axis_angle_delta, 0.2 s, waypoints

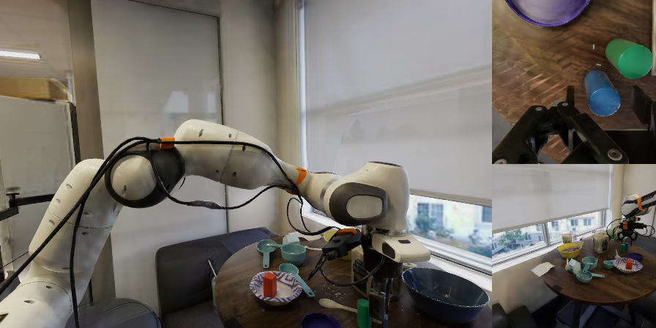R 644 -233 48, -2 1 -100, 90 43 -2, 59. Camera 166 -554 439, 44 89 -7, 89 -45 -3

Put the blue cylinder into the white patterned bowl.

position: 0.0 0.1 -0.2; rotation: -0.39 -0.92 -0.01 1.0; gripper: 1.8
